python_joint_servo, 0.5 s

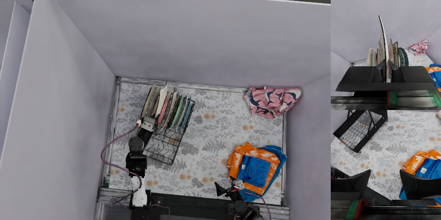R joints 52 39 35 -24 19 23, 195 -127 180, 78 44 -45, 40 -90 -18, 92. L joints 4 109 144 -44 25 -2, 493 274 481, 93 -34 -14, -33 -94 11, 9. Camera 364 219 1533, 15 2 -99, 10 -100 0
right.servo_j([0.901, 0.684, 0.609, -0.425, 0.337, 0.400])
right.gripper.move(0.092)
left.servo_j([0.074, 1.898, 2.505, -0.775, 0.435, -0.043])
left.gripper.move(0.009)

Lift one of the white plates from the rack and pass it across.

left.servo_j([0.070, 1.886, 2.496, -0.738, 0.421, -0.035])
left.gripper.move(0.000)
